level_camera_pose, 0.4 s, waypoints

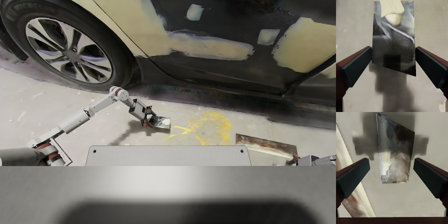R 657 928 135, 0 100 1, -34 1 -94, 75. L -87 872 411, 49 87 -6, -13 0 -99, 71. Base. Camera 958, 0 88 48, 100 0 0
R664732284500600501466501406075 L478718353549587494487500401071 B500500500

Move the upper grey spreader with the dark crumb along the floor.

R665735280500600500465500406076 L486728355549587493484501401030 B500500499
